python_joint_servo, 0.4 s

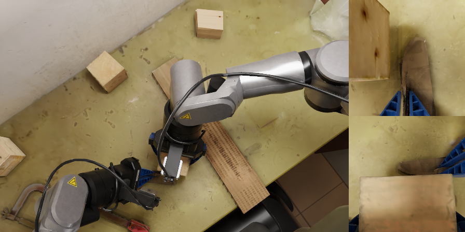R joints -80 -28 75 -74 80 -71 15, 319 64 83, -29 30 -91, 72 70 0, 81. L joints -59 62 -80 -81 -50 -54 48, 324 148 28, -20 -62 -76, -64 67 -38, 9. Camera 280 92 900, 16 -11 -98, -56 -83 0
right.servo_j([-1.394, -0.484, 1.309, -1.295, 1.389, -1.241, 0.270])
right.gripper.move(0.081)
left.servo_j([-1.030, 1.085, -1.396, -1.413, -0.870, -0.939, 0.832])
left.gripper.move(0.009)

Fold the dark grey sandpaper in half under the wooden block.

right.servo_j([-1.409, -0.425, 1.335, -1.386, 1.438, -1.193, 0.429])
right.gripper.move(0.040)
left.gripper.move(0.000)
